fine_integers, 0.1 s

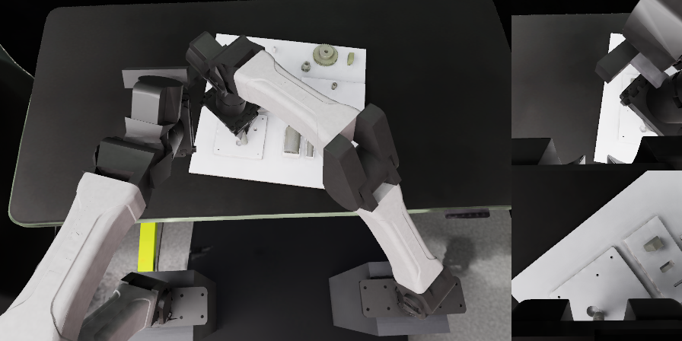R 349 72 54, 12 13 -98, 69 -73 -1, 13. L 295 188 160, 70 1 -71, -1 -100 -2, 25. Camera -8 54 786, 35 -1 -94, -4 -100 0
34853,7183,5354,-28402,-11292,-2506,1298,29503,18811,16042,-28964,210,-11869,2508

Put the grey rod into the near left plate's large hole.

34853,7980,6031,-28346,-11240,-2840,0,29520,18818,16052,-28953,209,-11873,2520
